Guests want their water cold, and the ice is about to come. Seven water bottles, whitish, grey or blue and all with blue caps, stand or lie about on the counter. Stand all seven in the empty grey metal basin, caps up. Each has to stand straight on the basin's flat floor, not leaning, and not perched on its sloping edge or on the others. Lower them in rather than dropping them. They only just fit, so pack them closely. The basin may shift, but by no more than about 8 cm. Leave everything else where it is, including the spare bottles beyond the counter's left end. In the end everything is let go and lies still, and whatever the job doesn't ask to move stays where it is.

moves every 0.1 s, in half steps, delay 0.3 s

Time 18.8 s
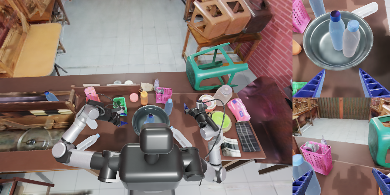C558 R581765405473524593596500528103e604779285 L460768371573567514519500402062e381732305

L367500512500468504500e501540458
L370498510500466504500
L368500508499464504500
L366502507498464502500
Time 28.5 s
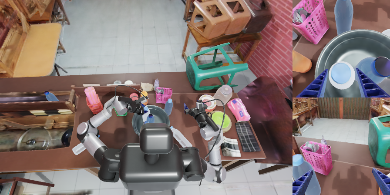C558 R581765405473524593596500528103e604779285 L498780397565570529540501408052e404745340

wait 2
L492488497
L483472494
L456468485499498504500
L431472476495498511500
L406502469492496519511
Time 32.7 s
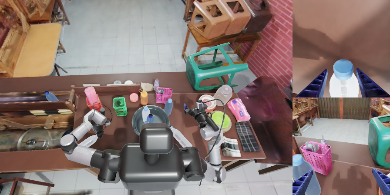C558 R581765405473524593596500528103e604779285 L393827359481597487562501421053e384738315

L500504498498500500478
L500502498500500500483
L500502496500500500483
L500502498500500500483
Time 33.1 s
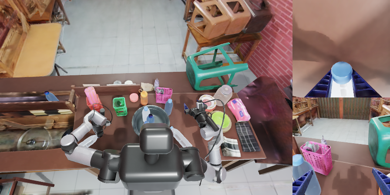C558 R581765405473524593596500528103e604779285 L393829359481597487562501421033e384738315

hold
hold
hold
hold
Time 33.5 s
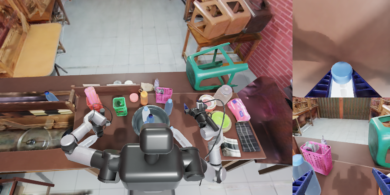C558 R581765405473524593596500528103e604779285 L393829359481597487562501421033e384738315

L495490507500494500490
L490480515502488498490
L476452535505476495490
L464428555509468493490
L452412566511464493490
L450406569511462493490
L444400565513460494490
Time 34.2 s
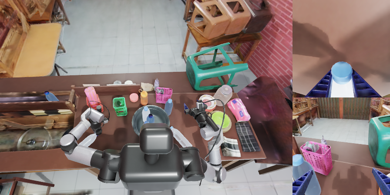C558 R581765405473524593596500528103e604779285 L390823362486598485571500429033e384736316

L445398561515462492490
L447400541513468492490
L451404526513472494490
L457418493511480495490
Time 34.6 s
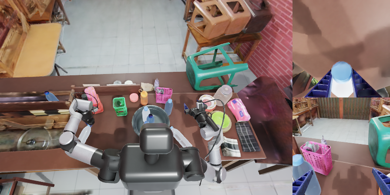C558 R581765405473524593596500528103e604779285 L380807373493599489586500449033e386732319

L464432468510488497490
L475444457510494497490e478440434
L485448464514498496490e483434430
L513456494512502499490
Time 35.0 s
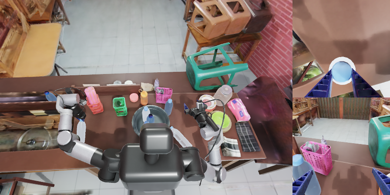C558 R581765405473524593596500528103e604779285 L369788376499600497595500467033e386724319

L544462527510506499490
L580468559510510497490
L596472573510512497490
L613472569511514495490
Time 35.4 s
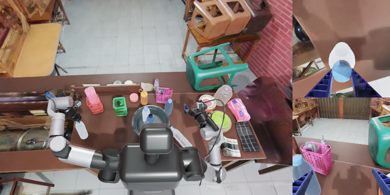C558 R581765405473524593596500528103e604779285 L369779371501600504595500469033e383715310

L612466557512514497490
L616464540512516497490
L621460529511516495490
L623456513509516495490e513482521
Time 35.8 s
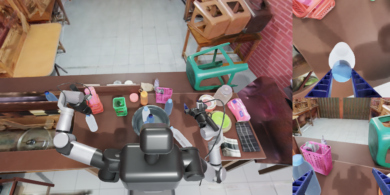C558 R581765405473524593596500528103e604779285 L389775384504599509593500462033e385718318

L625454503511516495490e514476518
L618454491510516497490
L619454487510516497490
L621450487511514495490
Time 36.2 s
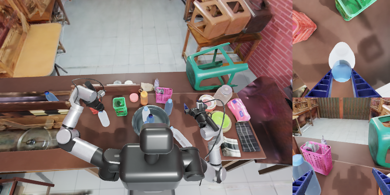C558 R581765405473524593596500528103e604779285 L414768388509599515589499453033e389718324

L619448485511514495490
L619448485509514495490e539470539
L620448489509512495490e548462542
L612450496510508497490
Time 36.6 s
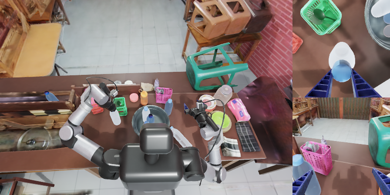C558 R581765405473524593596500528103e604779285 L438760385513597519584499446033e393716330

L610452496508508497490
L581462500506506497490
L551470504506504497490e527464509
L521482504e509472495
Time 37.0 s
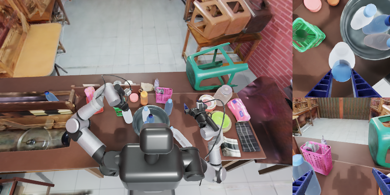C558 R581765405473524593596500528103e604779285 L462751383517596522580499441033e402711338

L506488501
L500494502
L500492502
L500492502
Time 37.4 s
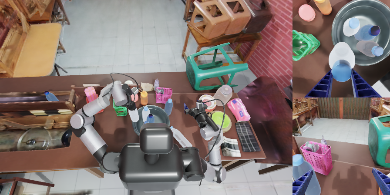C558 R581765405473524593596500528103e604779285 L471747383519595524579500438033e409706342

L500492502
L500494502
L500496502
hold
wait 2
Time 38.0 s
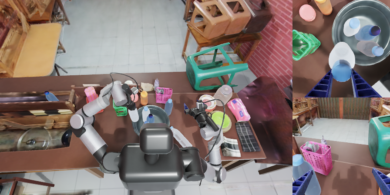C558 R581765405473524593596500528103e604779285 L471747383519595524579500439033e409706342

L510506499498500500490
L520514498496500502490
L537536493495502505490
L545552492493502505490e530492516
L547566490495504505490e526496515
L541572491
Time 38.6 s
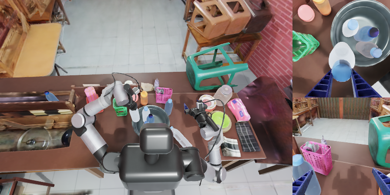C558 R581765405473524593596500528103e604779285 L474749383518596523579500439033e411706344

L535578490
L527580491
L517576492
L511572491
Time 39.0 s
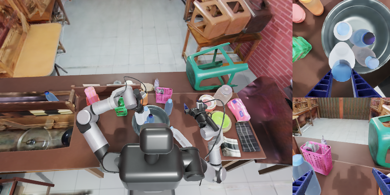C558 R581765405473524593596500528103e604779285 L483759382517596522579500438033e415707347

L503556494
L501544494
L500528496
L499520494
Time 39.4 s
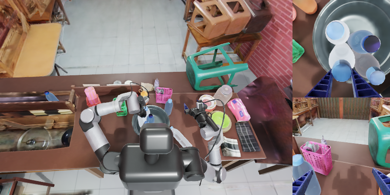C558 R581765405473524593596500528103e604779285 L487775382516596521578500438033e417713349

L501510496
L501508494
L501506494
L500506496
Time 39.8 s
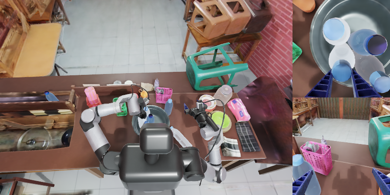C558 R581765405473524593596500528103e604779285 L487780382516596521578500438033e416716350

L500504496
L500504496
L500504496
L500504498
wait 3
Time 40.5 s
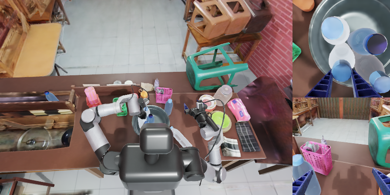C558 R581765405473524593596500528103e604779285 L487780381516596521578500438033e416716350

hold
L500500500498500500520
L500502500498500500520
L500502498500500500514
hold
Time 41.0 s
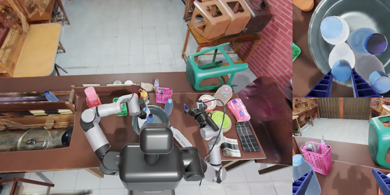C558 R581765405473524593596500528103e604779285 L487781381516597521578500438033e417716350

hold
hold
hold
R482500502492496497460 L496486499
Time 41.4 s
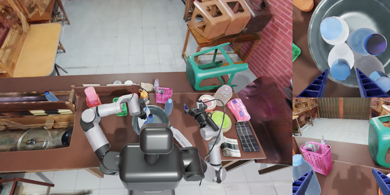C558 R581765405473524593596500528103e604779285 L487780381516597520578500437051e417716350

R465502506483492494460 L494470499
R427500509470480488472 L475450511504502498500
R398504509456472483491 L456442522507504493500
R392502503455466477500 L427456543513508488500
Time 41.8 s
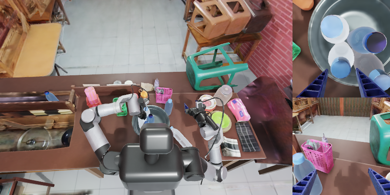C558 R579766406472529591596500529080e606776289 L487779381516597520578500438051e415715349

R397508499459466475500 L408476556516512486500
R427508497471474481500 L397492561516510486500
R453504498482482488500 L397494563516510484500e431526434
R480504498491492493500 L393498564514508482500e444528436
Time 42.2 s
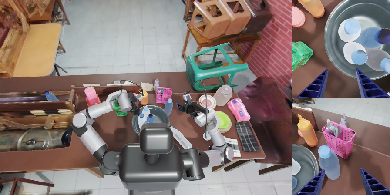C558 R558768406461559570587500548062e614761313 L475769387523594526574500433051e406713342

R494500501 L393500564516508480500
L389500564516504480500
L389500562516502480500
L392500556518500480500
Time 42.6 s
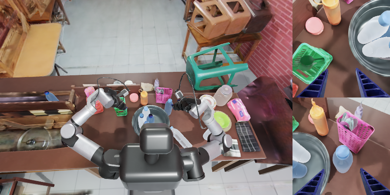C558 R550769405458570559582500558062e612752326 L454768400537586534567500426051e392717328

L393502549516498480500
L420502534510498487500e496532497
L448502523507496489500e498528502
L479498511505500493500
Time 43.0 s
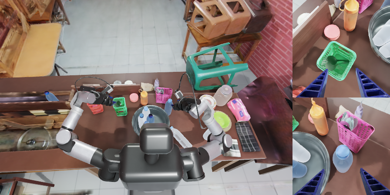C558 R550769405459570559582500558062e612752326 L432768412551575542564500423051e386720320

L492500503
L504498500
hold
hold
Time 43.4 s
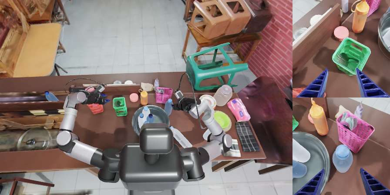C558 R550769405459570559582500558062e612752326 L423768416555570546565500424051e386724320

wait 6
R495508509
R490518515498496500500
R477532527498492500500
R471544540498494500500
R470544536498496500489
R475536529500498500489
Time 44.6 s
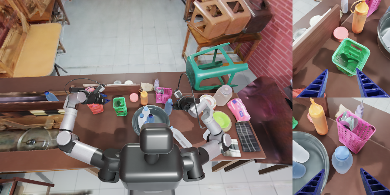C558 R549772408458570558581500559062e611753328 L423768416555569546564500423051e386724320

R482522518500498502492
R489514507
R495506505500500500464
R496502502500500500464
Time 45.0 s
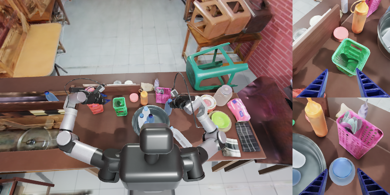C558 R544779415457571556579500561051e606756331 L423768416555569546564500423051e386724320

R496500500500500502478
R496500500500500502482
R496500500500500500482
R498500500500500500482
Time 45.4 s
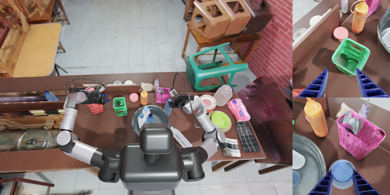C558 R543781416457571556579500561033e606757332 L423768416555569546564500423051e386724320

R498500498
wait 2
R498486500
R498470500
R498428502502488502490
R499390504504478501490
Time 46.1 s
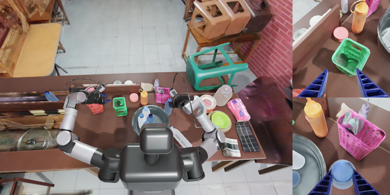C558 R543781416457571556579500561033e605757333 L423768416555569546564500423051e386724320

R488370501506468501490
R474368489504458501490
R454390471502456502490
R436412456502456502490e482436530
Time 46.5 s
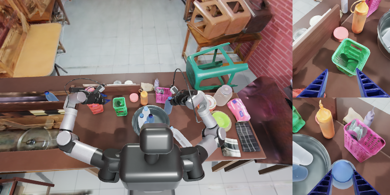C558 R542770414452572550573501568033e605751336 L423768416555569546564500423051e386724320

R438452455502466502490e492454515
R461474475504482500490
R482490488502492500490
R494490497
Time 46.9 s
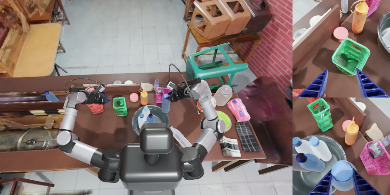C558 R531748406436571530544502590033e600737345 L423768416555569546564500423051e386724320

R500492502
R500492502
R500492502
R500492502
